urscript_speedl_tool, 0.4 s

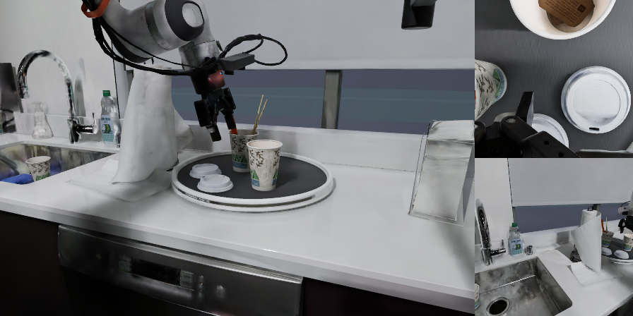R -30 157 764, 28 96 4, -38 15 -91, 84. Camera 310, 0 27 96, 100 0 0

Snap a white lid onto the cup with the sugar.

speedl(in_tool([-0.029, 0.008, 0.049, -0.13, -0.22, 0.26]), a=5)
rq_move(0)
